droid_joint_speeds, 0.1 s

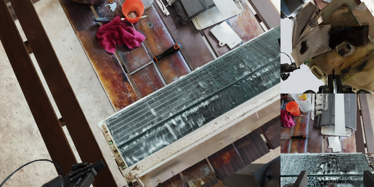R joints -74 -55 -111 -79 83 14, 374 -373 412, 46 -1 -89, -1 -100 1, 88. L joints -43 -112 -129 -121 44 308, 345 199 123, 3 -100 0, 60 2 -80, 6. Camera 293 88 1109, 18 -10 -98, -49 -87 0

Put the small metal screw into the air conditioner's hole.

[0.00, 0.00, 0.00, 0.00, 0.00, 0.00, 0.00, 0.02, 0.04, 0.02, 0.00, 0.01, -0.06, 1.00]
